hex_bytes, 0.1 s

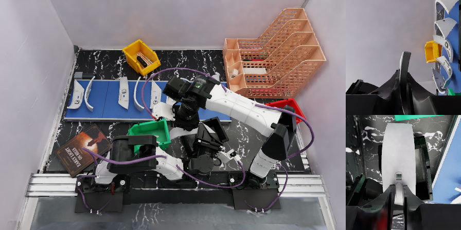R 62 754 368, -24 97 -4, -12 1 99, 8. L 118 771 375, 26 0 97, -13 99 3, 5. Camera 946, 1 87 49, 100 -1 0

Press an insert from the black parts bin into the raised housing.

8008008007F3800803FFF8008058007F58027FBFFF
